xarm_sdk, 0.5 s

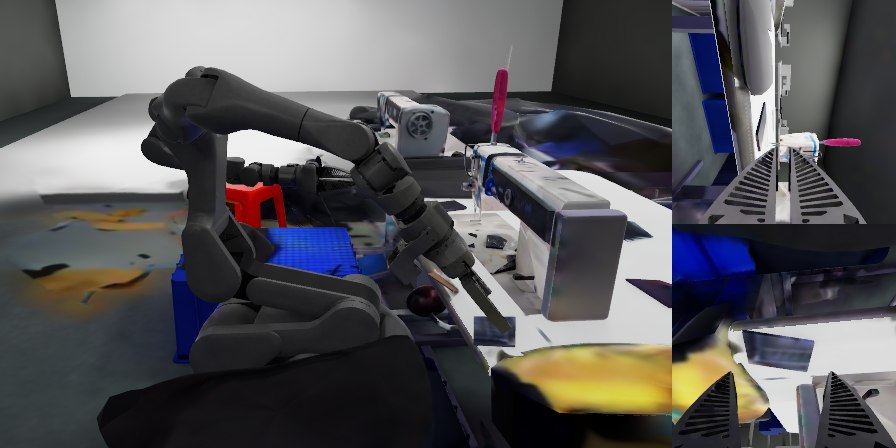R 706 -519 46, 65 7 -76, -10 100 0, 118. L 383 234 72, 99 -12 0, 0 0 100, 15. Camera 518 -1419 529, -11 93 -34, 99 11 0
right.set_servo_cartesian([706.0, -518.8, 46.0, 179.7, 40.6, -174.7])
right.set_gripper_position(834)
left.set_servo_cartesian([383.1, 234.1, 72.3, 89.8, 0.0, 83.4])
left.set_gripper_position(104)

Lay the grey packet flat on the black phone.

right.set_servo_cartesian([703.6, -521.0, 40.5, 180.1, 40.1, -174.3])
right.set_gripper_position(846)
left.set_servo_cartesian([383.1, 234.0, 72.4, 89.8, -0.1, 83.4])
left.set_gripper_position(100)
